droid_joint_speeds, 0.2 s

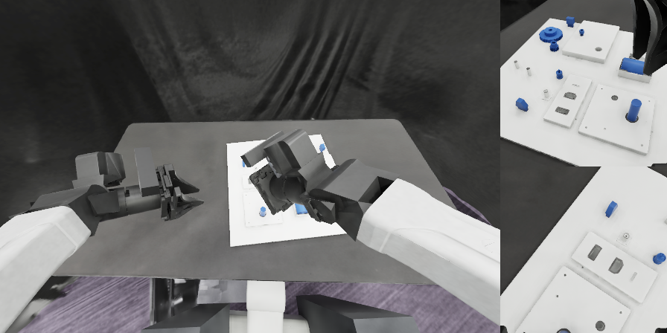R joints 36 96 76 -33 0 0, 332 -12 123, 48 35 -80, 58 -81 -1, 32. L joints 11 89 61 -35 61 61, 344 182 130, 37 -82 -43, -91 -41 0, 35. Camera 157 37 547, 54 1 -84, -4 -100 -4

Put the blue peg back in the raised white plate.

[0.11, 0.15, -0.37, 0.48, 0.00, 0.02, 0.57, 0.00, 0.00, 0.00, 0.00, 0.00, 0.00, 0.53]
